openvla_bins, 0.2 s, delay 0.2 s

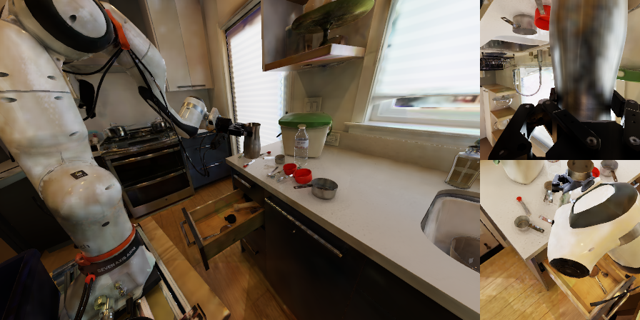R 61 -128 695, 95 27 -16, 27 -44 86, 71. Camera 379, -9 -91 -40

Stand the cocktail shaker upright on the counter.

137 141 137 127 128 125 89
